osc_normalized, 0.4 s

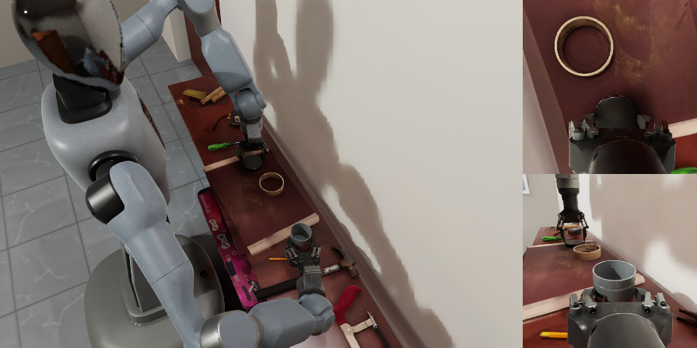R 436 -230 38, 32 88 -35, 94 -34 0, 66. L 420 131 21, 0 0 -100, -97 24 0, 71. Camera 82 -748 1201, 23 55 -80, 92 -40 0

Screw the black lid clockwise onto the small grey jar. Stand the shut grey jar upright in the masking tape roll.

[-0.015, 0.042, 0.068, 0.004, 0.002, -0.003, 0.53, -0.003, -0.001, 0.300, 0.000, 0.000, 0.000, 0.42]
